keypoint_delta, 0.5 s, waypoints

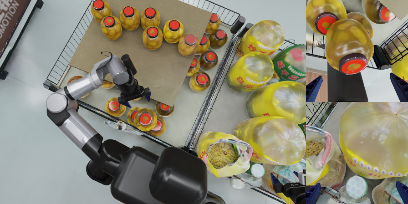R 592 944 -164, -3 82 58, 100 -1 8, 103. L -73 1028 173, 27 91 -32, 94 -18 27, 99. Camera 1367, 0 99 17, 100 0 0

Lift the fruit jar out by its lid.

L529499467462522481468478480
